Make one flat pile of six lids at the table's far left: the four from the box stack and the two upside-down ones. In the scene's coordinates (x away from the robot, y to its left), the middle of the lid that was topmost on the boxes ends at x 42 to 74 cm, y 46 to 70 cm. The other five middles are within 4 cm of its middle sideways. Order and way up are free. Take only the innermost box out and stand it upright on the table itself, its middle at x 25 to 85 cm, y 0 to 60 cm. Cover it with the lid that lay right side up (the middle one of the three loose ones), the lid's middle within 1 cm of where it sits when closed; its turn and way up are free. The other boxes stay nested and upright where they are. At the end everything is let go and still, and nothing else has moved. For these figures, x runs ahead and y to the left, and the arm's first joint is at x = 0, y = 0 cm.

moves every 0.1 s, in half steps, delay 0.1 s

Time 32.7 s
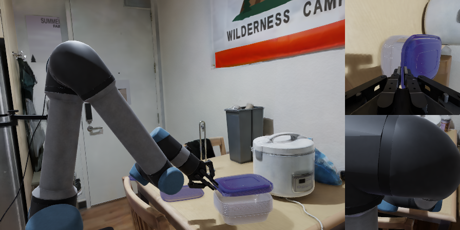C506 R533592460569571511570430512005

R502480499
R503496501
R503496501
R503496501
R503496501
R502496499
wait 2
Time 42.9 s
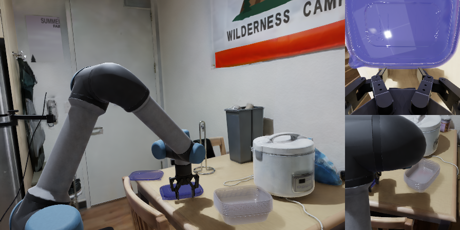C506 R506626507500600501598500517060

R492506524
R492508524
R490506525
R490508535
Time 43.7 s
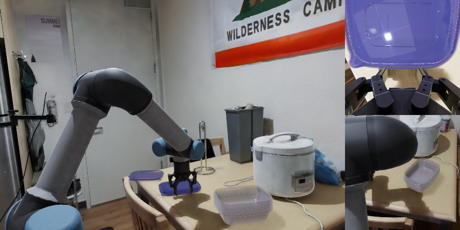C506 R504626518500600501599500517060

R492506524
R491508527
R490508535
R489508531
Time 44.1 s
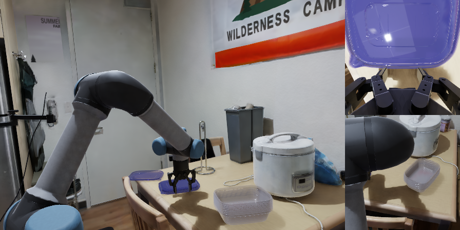C506 R504626522500600501599500517060

R491508530
R491508527
R492508524
R492508517
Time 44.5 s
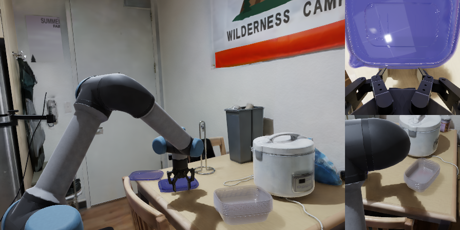C506 R503626527500600501599500517060

R494508509
R495508503
R496498493
R497488485
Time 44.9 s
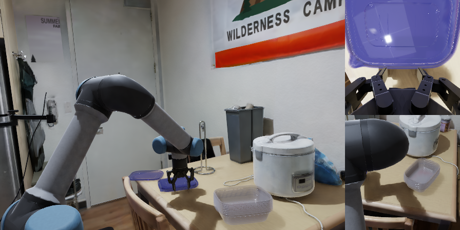C506 R503626529500600501598500517060

R498484482
R501476490498498501466
R499472496498500501466
R502466499500500500467
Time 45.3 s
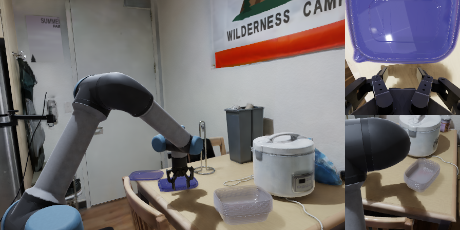C506 R502623527500600500598500518051

R502476499502500499482
R503486501
R502496499
hold
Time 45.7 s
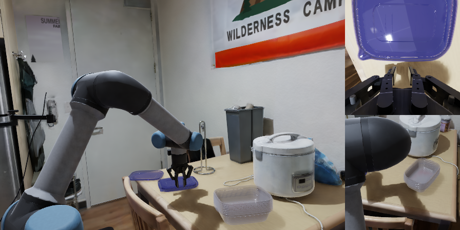C506 R502620527500600500598500518026

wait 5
R524486475
R582452406500504500500
R642410311498508501500
R611428344498508501500
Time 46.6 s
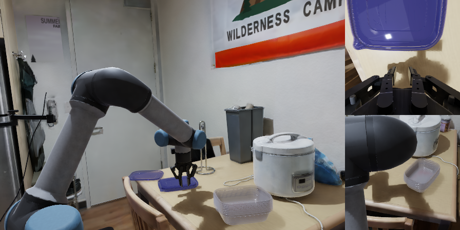C506 R511615517500600500599500517026

R606420308500508500500
R592422282500508500500
R579430307500506500500
R546450343500506500500
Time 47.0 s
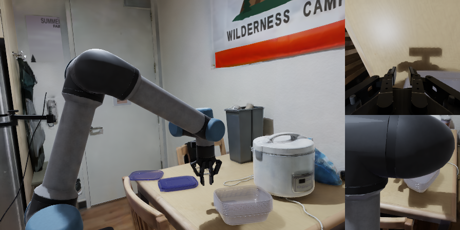C506 R531599480500600500599500512026

R522470395
R517476410
R503494479
hold
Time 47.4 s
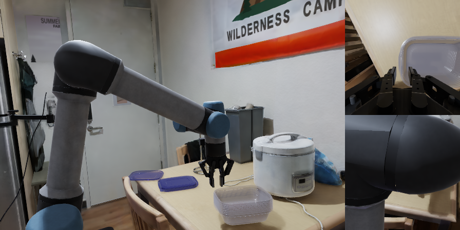C506 R535594462500600500600500509026

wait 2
R501526502
R500568500
R498586501
R497560499
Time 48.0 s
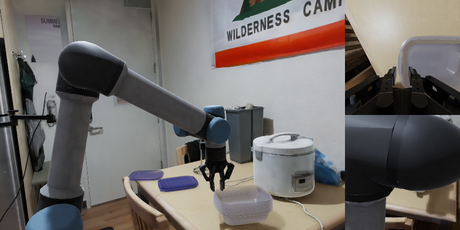C506 R535600462500600500600500509026

R498522501
R499504498
hold
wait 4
R500500500500500500474
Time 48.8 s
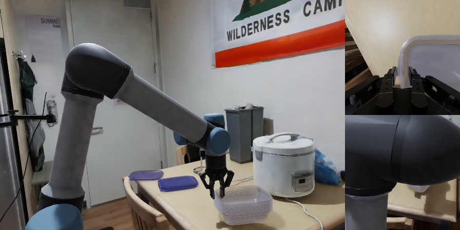C506 R535605462500600500600500510026

R500500500500500500474
R500500500500500500476
R500500500500500500490
R500500500500500500491
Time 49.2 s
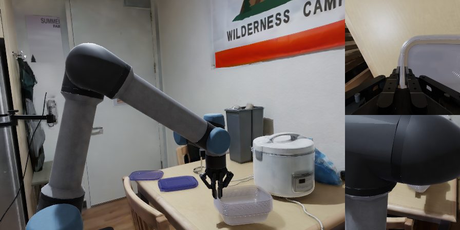C506 R535605462500600500600500510009

R500500500500500500491
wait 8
R501466502
R501402502
R500374500
R500410500
R500468500
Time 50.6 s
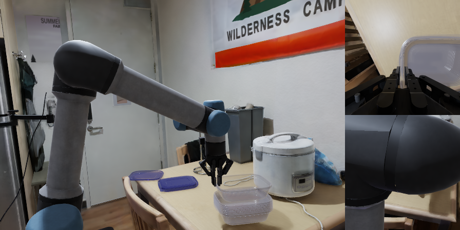C506 R535591462499600500600501510009

R501494502
R501494502
R501494502
R501494502
hold
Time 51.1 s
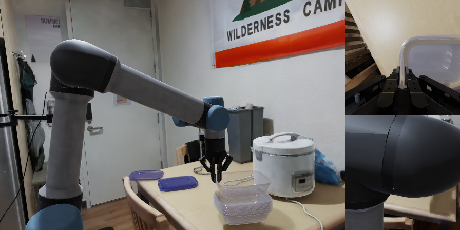C506 R535589462499600500600501510009

hold
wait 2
R487500528
R452500598
R401500682
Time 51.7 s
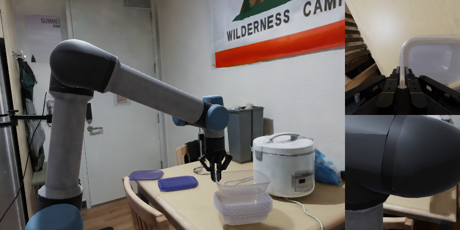C506 R534588465500600500600500509009

R354504730498502501491
R338508716
R370508652
R433508570
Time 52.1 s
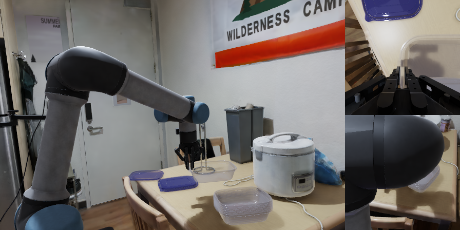C506 R510588501500600500600500509009

R480506518
R500508500
R500506500
R502506499
R500506500
R500504500
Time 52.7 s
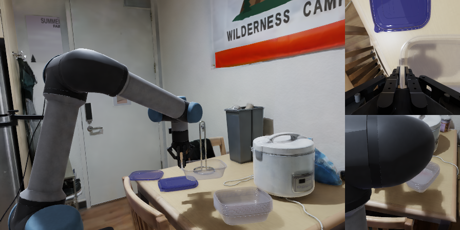C506 R505588507500600500600500509009

hold
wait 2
R503534501
R504602502
R503664501497500499491
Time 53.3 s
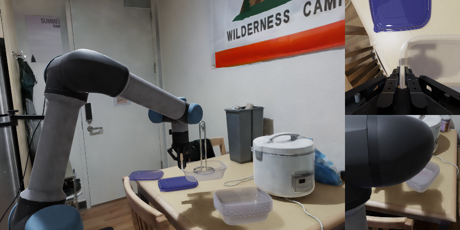C506 R505592507500600500600500509009

R498654497
R497586495
R496524498
hold
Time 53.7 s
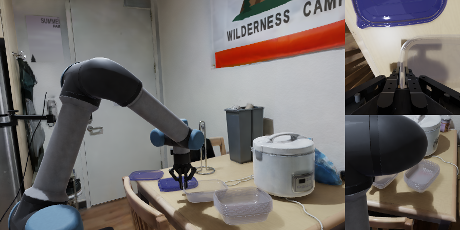C506 R505614507500600498600500509009

hold
hold
R499500498500500500517
R499500498500500500517
R499500498500500500517
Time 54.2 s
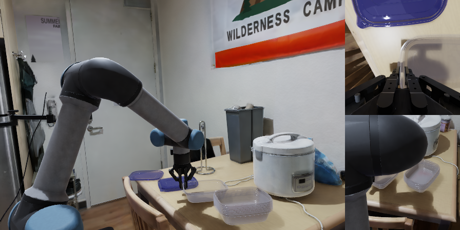C506 R505614507500600498600500509014

R500498500500500500508
hold
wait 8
R500488500
R500476500
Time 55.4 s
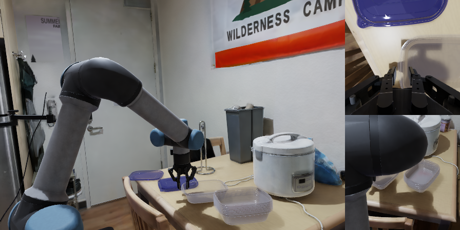C506 R505614507500600498600500509026

R501474502
R501474502502500499505
R501472502502500499505
R500466500
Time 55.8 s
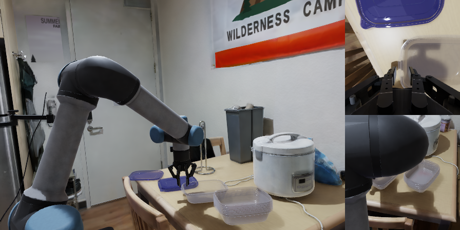C506 R505610507500600499600500509028

R500478500
R500490500
hold
hold
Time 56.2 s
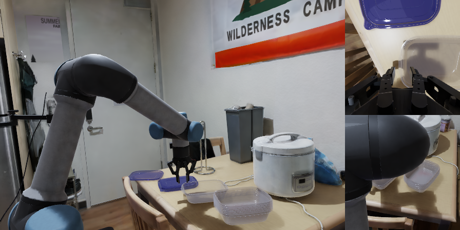C506 R505606507500600499600500509031

R500500507
R497498528496502498500
R491498559494504494500
R483502590490506492500
R470506615491506489500
R455508639490508488500
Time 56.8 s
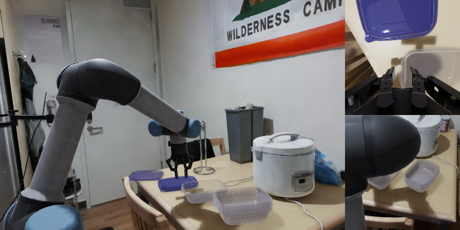C506 R503605518504600496600496506031

R433512656489508483500
R412516668490510481500
R389520673492508477500
R368524670496510476500
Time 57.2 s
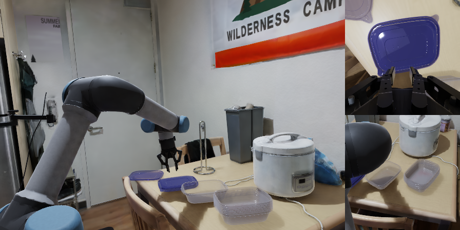C506 R491605546514598489599486501031

R345530661498508475500
R331534647502510475500
R321534629504508473500
R322536607505506475500
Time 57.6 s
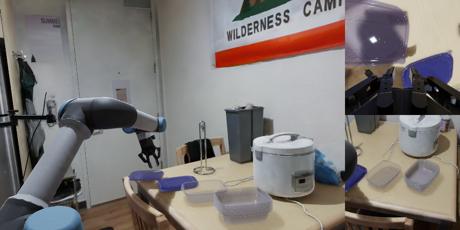C506 R463609575529595489595471496031

R326536585506504477500
R341534564507504481500
R365530546509504485500
R397528529507502488500
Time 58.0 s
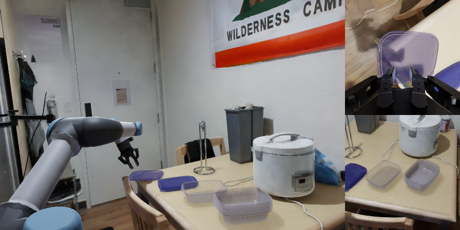C506 R433613590541591492590458491031

R435522514505502492500
R470516505
R492512498
R499512498
